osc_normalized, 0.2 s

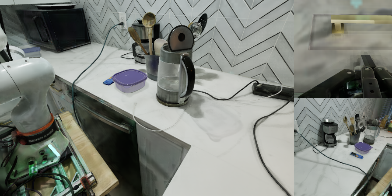R 556 -152 -83, 14 -68 -72, 98 19 1, 0. Camera -599 -59 403, 63 -53 -57, -66 -75 -2

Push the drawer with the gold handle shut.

[-0.006, 0.019, 0.001, 0.000, 0.000, 0.000, 0.66]
